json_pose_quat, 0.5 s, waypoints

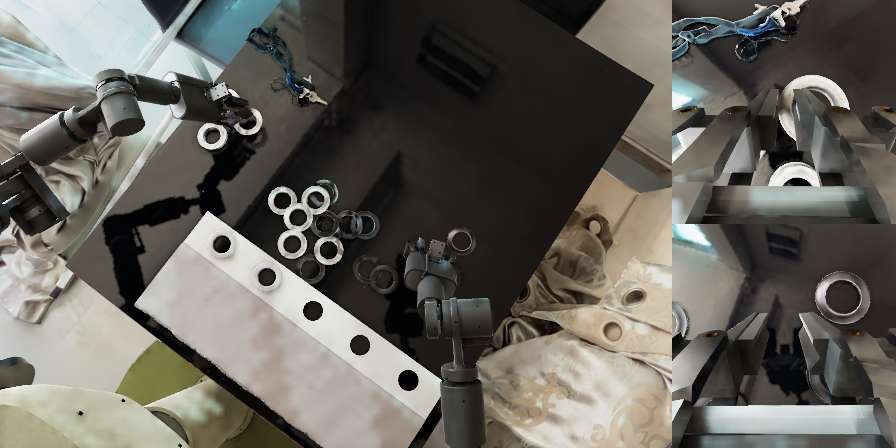R 625 -211 44, 47 15 -87, 30 -95 0, 28. L 642 311 64, 47 -30 -83, -54 -84 0, 12. Camera 365 -145 1202, 16 11 -98, 58 -82 0
{"right": {"position": [0.625, -0.211, 0.044], "rotation": [0.040, -0.955, -0.146, -0.255], "gripper": 0.028}, "left": {"position": [0.642, 0.311, 0.064], "rotation": [0.082, 0.917, -0.270, 0.282], "gripper": 0.012}}

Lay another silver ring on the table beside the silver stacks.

{"right": {"position": [0.526, -0.194, 0.035], "rotation": [0.044, -0.955, -0.241, -0.166], "gripper": 0.031}, "left": {"rotation": [0.082, 0.917, -0.269, 0.283], "gripper": 0.010}}
